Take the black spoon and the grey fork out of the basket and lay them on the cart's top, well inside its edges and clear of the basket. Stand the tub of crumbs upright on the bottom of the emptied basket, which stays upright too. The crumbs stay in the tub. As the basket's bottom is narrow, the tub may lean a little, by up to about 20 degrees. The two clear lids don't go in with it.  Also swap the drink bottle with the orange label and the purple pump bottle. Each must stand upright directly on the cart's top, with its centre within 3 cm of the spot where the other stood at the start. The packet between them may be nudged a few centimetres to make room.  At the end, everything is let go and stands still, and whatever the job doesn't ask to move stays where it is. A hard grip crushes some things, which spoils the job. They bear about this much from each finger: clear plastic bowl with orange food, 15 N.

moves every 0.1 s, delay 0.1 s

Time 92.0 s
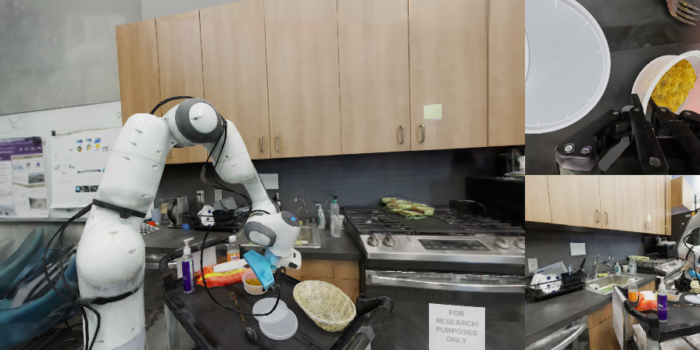C502 R495617453471588538447452570011e452468392

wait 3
R500492499
R500486499
R499470498
R499455498
R497438497
R494427495
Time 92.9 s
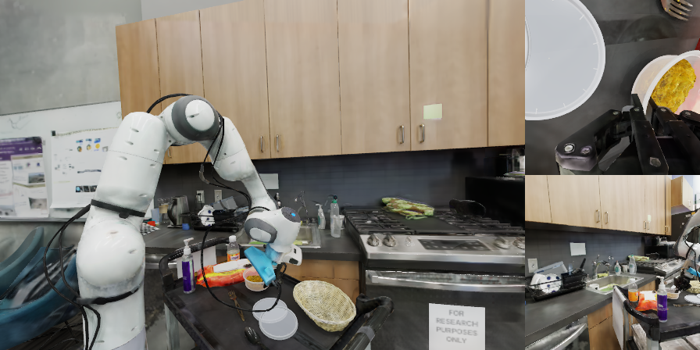C502 R497612455472588539446452569011e449466390

R491442492
R489461490
R487481488
R487493488497500502500
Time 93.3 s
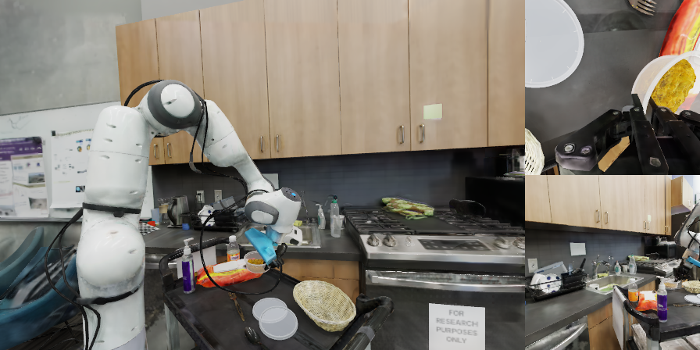C502 R498597456473587540446452569011e441461384

R489497490497500503500
R491496491497500502500
R493494494
R495494497
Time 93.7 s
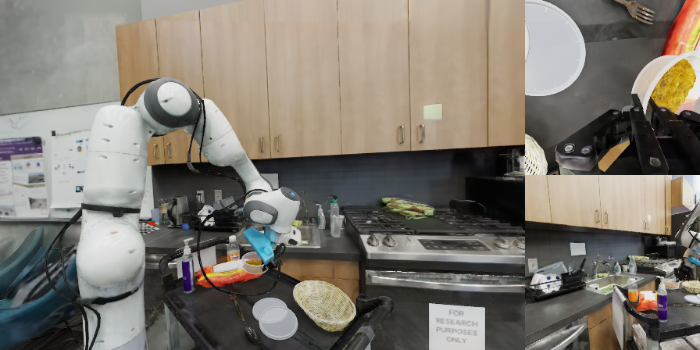C502 R496597454472588538446452570011e440460383

R496495499
R498497500
hold
hold
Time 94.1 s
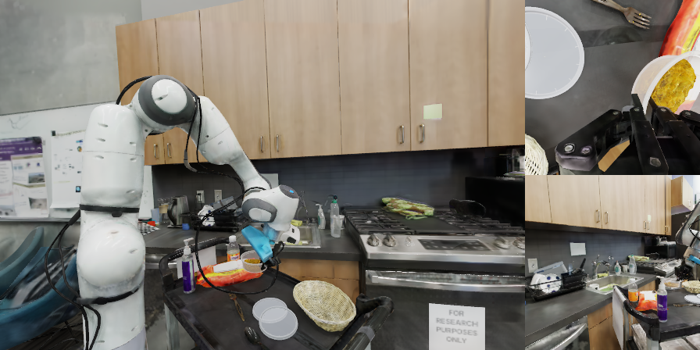C502 R495595453471588538447452570011e439460382

R501502501
R501502501
R501502501
R501502501
R501502501
R501502501
R501502501
R501502501
R501502501
R502501501
R502501501
R502500501
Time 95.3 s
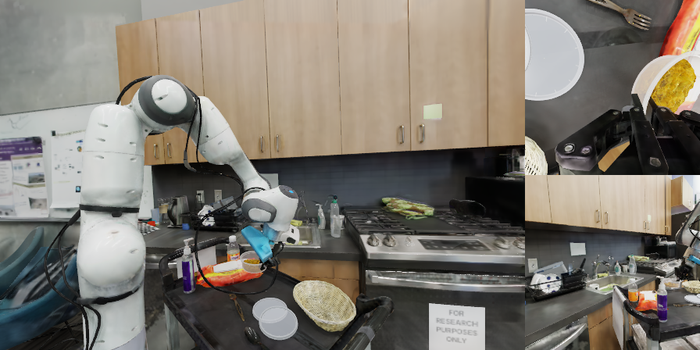C502 R495596453471588538447453570011e439460382

R502500501
R502500501
R514500492500502500500
R526500482500503499500
R526500481500503499500
R530500476500504499500
R532500474500504500500
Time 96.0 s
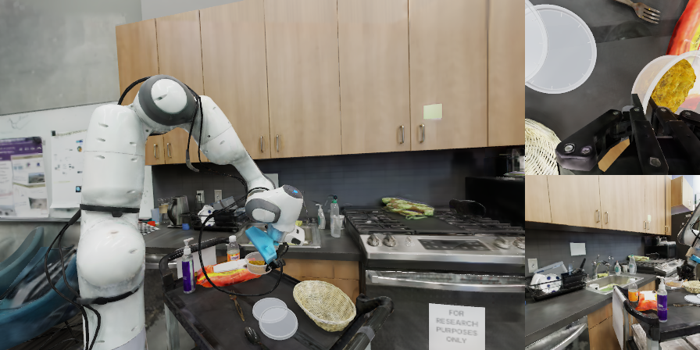C502 R500596449474589538449454572011e440460381

R536500470499504500500
R529500475
R530500475500502500500
R531500475500503500500
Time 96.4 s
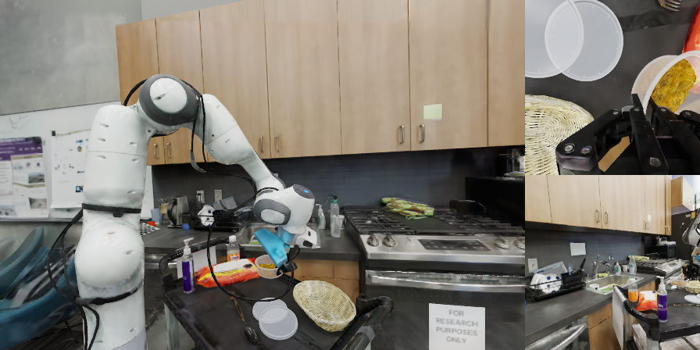C502 R509596442477589538452455575011e442460380

R534500472500503500500
R528500476
R529500475500502501500
R531500474500503501500
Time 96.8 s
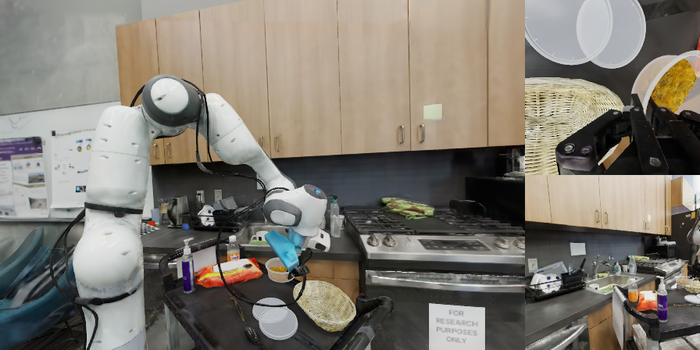C502 R520596433480590539455457578011e446462380

R535500471500503500500
R529500476
R530500475500502501500
R531500475500503501500
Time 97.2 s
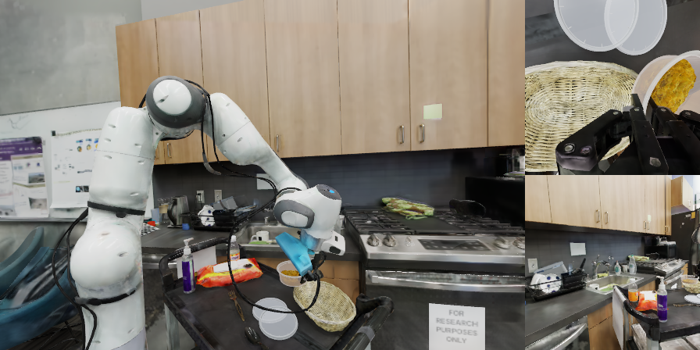C502 R529596425483591539458458581011e450463379

R535500472500503500500
R529501477500503501500
R528508476500502501500
R528515477500502501500
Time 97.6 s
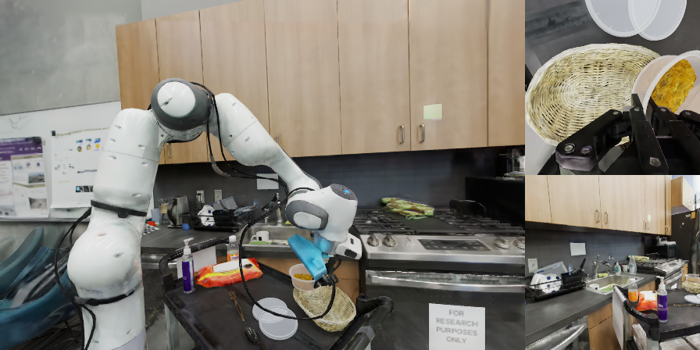C502 R539596418486591538462459583011e454465379

R529521476500502500500
R523518482
R515522490
R509523498
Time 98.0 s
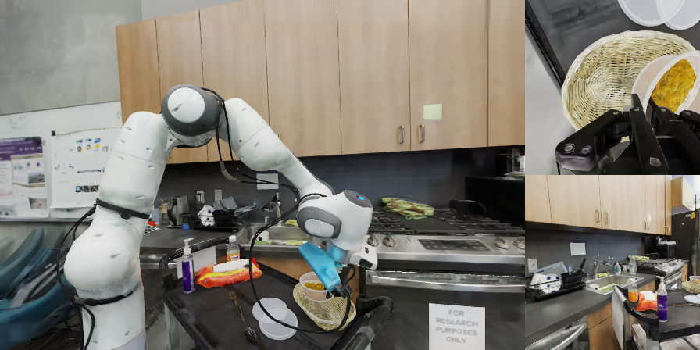C502 R546601411487592537465461585011e460469379

R505523502
R505522503
R505519503
R505515503
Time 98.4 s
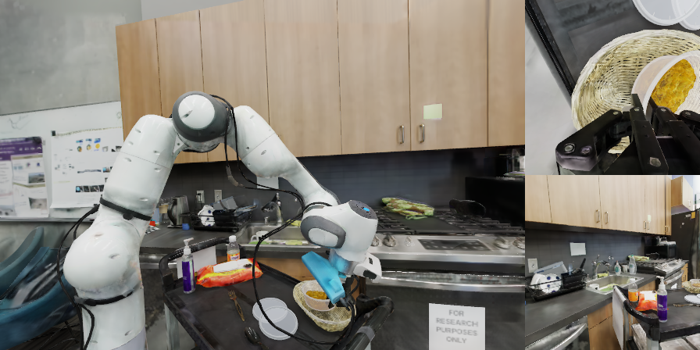C502 R547607410486592537465461585011e464472381

R505512503
R505511503
R505510503
R504511503
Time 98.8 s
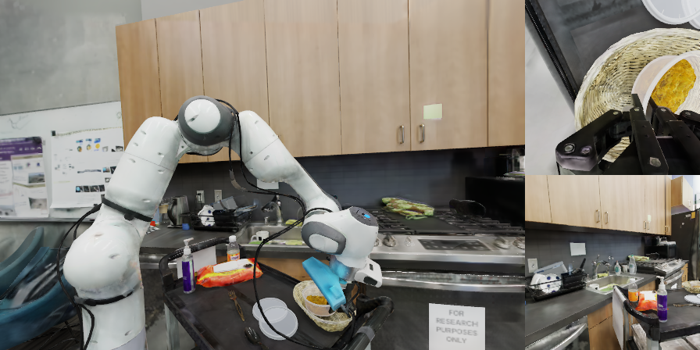C502 R547611410485592536464461585011e466474382

R504509503
R504506503
R504503503
R504501502
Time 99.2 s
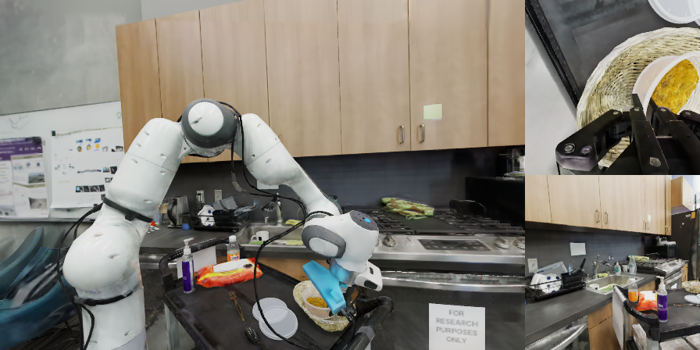C502 R547613410485592537464461585011e467475382

R504501502
R503501501
R502501501
hold
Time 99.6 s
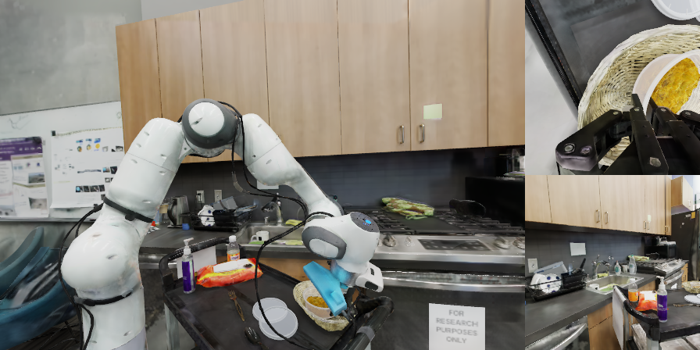C502 R548613410487591538464459584011e468475382

hold
hold
hold
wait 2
R499500500500501500513
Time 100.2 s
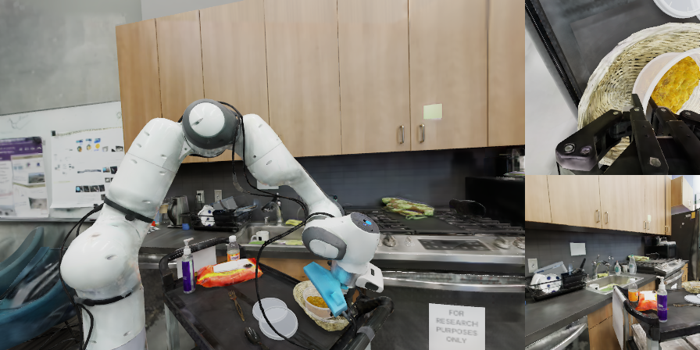C502 R548614411487591539464459584011e468476381

R499500500500501500513
R499500500500501500511
hold
hold
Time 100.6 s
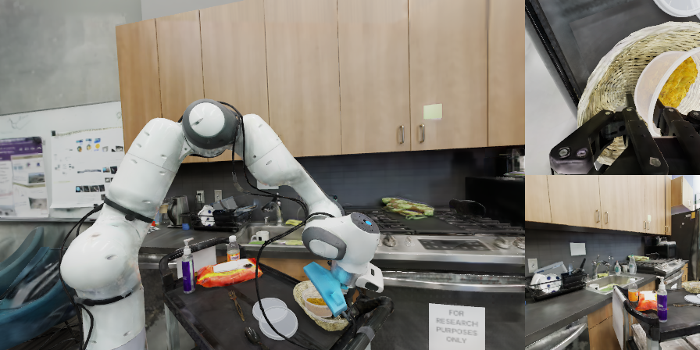C502 R548614411487591539465459584024e468476381

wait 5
R500490495
R502481492
R503470488
R503461485
R500449485499499502540
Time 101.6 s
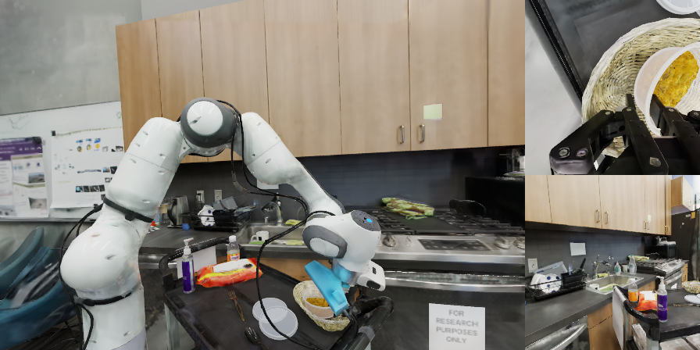C502 R550611409489591539465459584024e467474381

R498441487500499503540
R496432490500499503540
R496427491500499502540
R495444493499499502540
